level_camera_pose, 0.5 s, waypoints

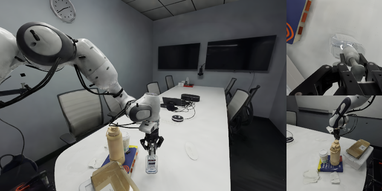R 44 492 552, 0 100 -2, 97 0 23, 26. Camera 653, 0 27 96, 100 1 0
R511623388500600498597500523026

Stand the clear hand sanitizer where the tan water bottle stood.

R511628387500600499597501523009
